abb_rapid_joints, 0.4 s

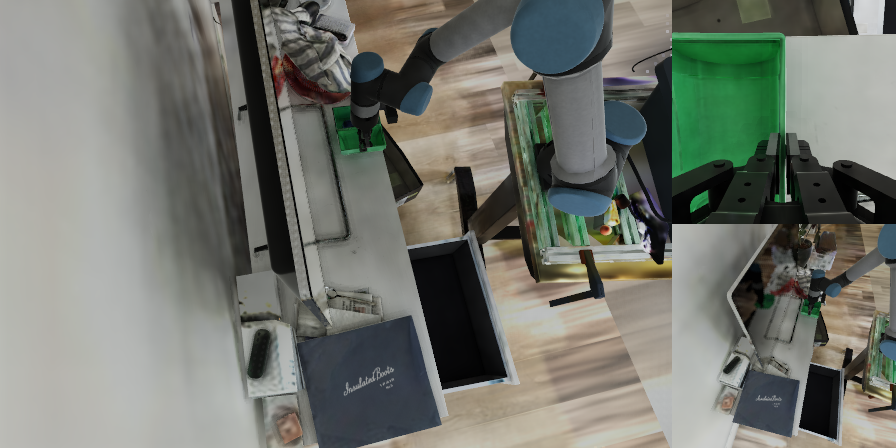R joints -210 -55 115 -143 -83 142, 527 -115 563, -3 16 -99, -13 98 16, 4. Camera 621 479 1615, -1 -32 -95, -100 1 1
MoveAbsJ [-210.0,-55.0,114.8,-143.4,-82.9,141.7], vmax, fine, tool0;
g_MoveTo 3.7;

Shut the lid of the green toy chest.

MoveAbsJ [-219.3,-53.4,104.2,-108.8,-64.5,124.5], vmax, fine, tool0;
g_MoveTo 0.0;
